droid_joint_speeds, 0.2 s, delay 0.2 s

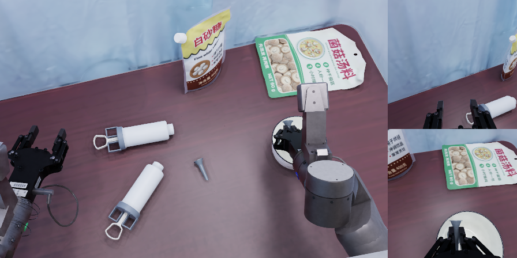R joints -13 10 -19 -129 43 54 -62, 398 -201 90, 71 -17 -68, -24 -97 0, 7. L joints 25 42 -9 -124 -39 21 -8, 463 261 193, 89 -37 -26, -39 -92 0, 44. Camera 105 85 846, 42 -11 -90, -26 -97 0

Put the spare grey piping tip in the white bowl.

[-0.01, 0.04, 0.01, 0.01, 0.01, -0.04, 0.05, 0.60, 0.00, 0.00, 0.00, 0.00, 0.00, 0.00, 0.00, 0.36]
